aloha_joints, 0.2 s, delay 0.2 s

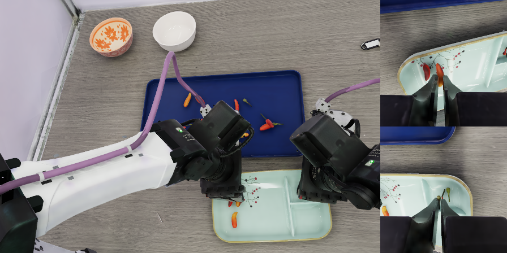R joints 47 89 46 -21 6 50, 210 -59 32, 37 26 -89, -1 -96 -28, 4. L joints -44 92 52 -31 4 -46, 195 66 33, 17 -26 -95, 0 -96 26, 8. Camera 0 0 704, 44 22 -87, 10 -97 -20
[-0.763, 1.613, 0.904, -0.549, 0.071, -0.801, 0.09, 0.823, 1.552, 0.804, -0.365, 0.101, 0.868, 0.04]

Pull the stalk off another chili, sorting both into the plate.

[-0.764, 1.613, 0.904, -0.548, 0.070, -0.801, 0.26, 0.823, 1.552, 0.802, -0.365, 0.103, 0.866, 0.19]
